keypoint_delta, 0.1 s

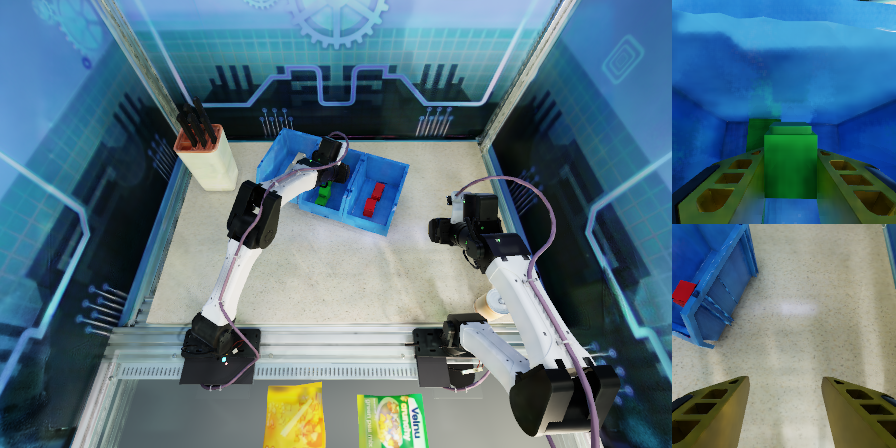R 296 682 382, 0 78 63, 100 0 1, 59. L 11 801 676, 31 72 62, 93 -10 -35, 31. Camera 847, 0 87 50, 100 0 0

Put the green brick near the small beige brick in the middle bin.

R500500500495500500504500501 L500502499509499495487501504
